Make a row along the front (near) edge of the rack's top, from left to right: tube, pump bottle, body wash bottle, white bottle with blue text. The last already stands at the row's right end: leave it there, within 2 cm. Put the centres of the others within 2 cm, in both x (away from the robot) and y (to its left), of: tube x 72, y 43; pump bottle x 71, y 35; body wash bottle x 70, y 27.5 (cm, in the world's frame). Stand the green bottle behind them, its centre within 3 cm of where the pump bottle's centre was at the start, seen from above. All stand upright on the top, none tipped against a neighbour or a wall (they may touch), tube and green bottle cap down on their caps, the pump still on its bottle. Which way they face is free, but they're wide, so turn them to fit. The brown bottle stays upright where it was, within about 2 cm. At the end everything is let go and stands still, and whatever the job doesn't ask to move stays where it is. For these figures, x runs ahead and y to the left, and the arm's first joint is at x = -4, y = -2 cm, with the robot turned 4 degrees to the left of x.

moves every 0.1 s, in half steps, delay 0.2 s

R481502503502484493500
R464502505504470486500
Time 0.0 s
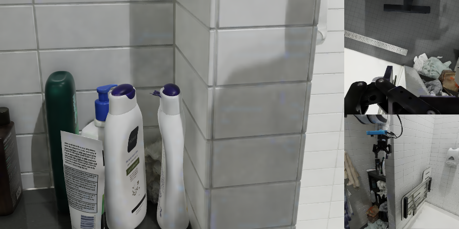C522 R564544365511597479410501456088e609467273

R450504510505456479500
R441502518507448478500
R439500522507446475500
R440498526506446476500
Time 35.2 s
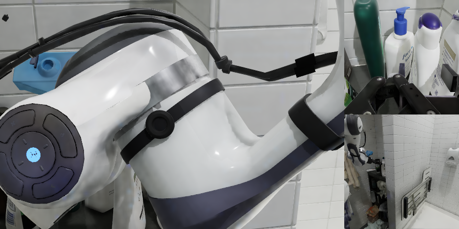C522 R478573408503540592600499497056e570488307

R490468474496508498500
R478460485496506498500
R463454495496504498500
R449458508495502497500
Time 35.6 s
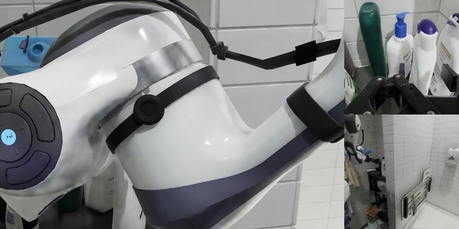C522 R476567405505540591600501494056e571486305

R439464519495500497500
R433476533493498498500
R428490545493496498500
R427504559490494498500
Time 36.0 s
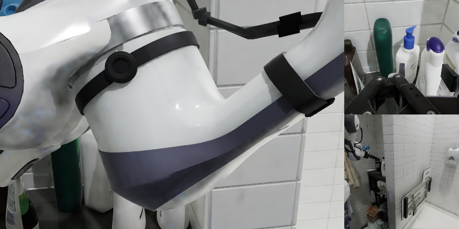C522 R470558405504540592600500496056e570486305

R428514569490492498500
R444522558490494501500
R455526561490492501500
R462526560490492501500
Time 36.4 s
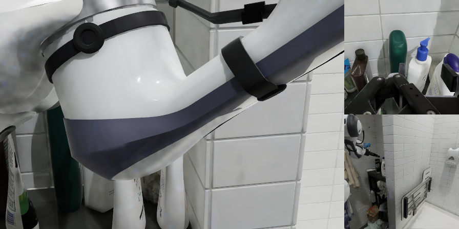C522 R462554413501540591600499500056e567491308

R465524557492492499500
R468522555493494501500
R474524540493496501500
R475524535493496501500
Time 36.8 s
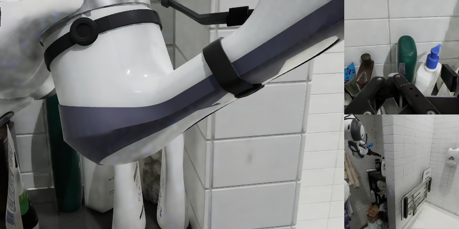C522 R459554418498542591600499503056e565495312

R478524533493496501500
R481524533493496501500
R482524534493496501500
R482524534493496501500
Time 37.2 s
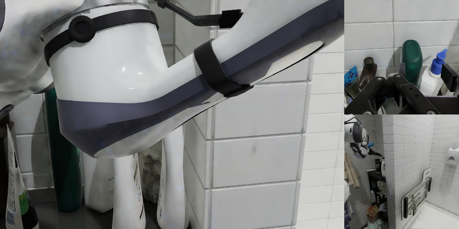C522 R457554422496542591600499505056e564497314

R484524533493496501500
R484526527493498501500
R487526522493498501500
R488526516493500501500
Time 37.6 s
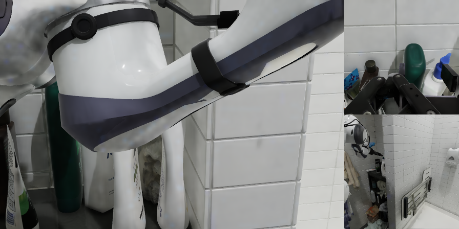C522 R456553425494542591600499507056e564499315

R491526514493500501500
R491526514493500501500
R492526512493500501500
R492524512
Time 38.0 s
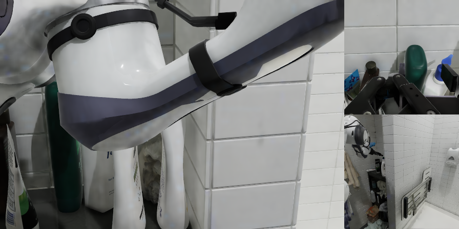C522 R455554426494543590600499507056e563500316

R494516508
R497508505
hold
hold
